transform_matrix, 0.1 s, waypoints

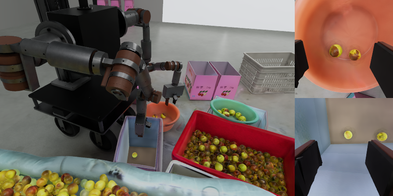R 405 -93 241, -8 10 -99, 33 -94 -12, 46. L 447 286 200, -9 -9 -99, -61 -78 13, 57. Base. Camera 741 -725 952, -35 75 -56, 90 43 0
right matrix: 0.940 0.333 -0.081 0.405 0.340 -0.935 0.100 -0.093 -0.043 -0.121 -0.992 0.241; gripper: 0.046
left matrix: 0.788 -0.608 -0.093 0.447 -0.615 -0.783 -0.093 0.286 -0.016 0.130 -0.991 0.200; gripper: 0.057
base: 0.000 0.000 0.000

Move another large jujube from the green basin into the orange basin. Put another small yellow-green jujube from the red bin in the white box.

right matrix: 0.935 0.341 -0.101 0.416 0.350 -0.932 0.093 -0.091 -0.063 -0.122 -0.991 0.253; gripper: 0.045
left matrix: 0.785 -0.613 -0.087 0.461 -0.620 -0.779 -0.094 0.286 -0.010 0.128 -0.992 0.210; gripper: 0.056
base: -0.001 0.000 0.000
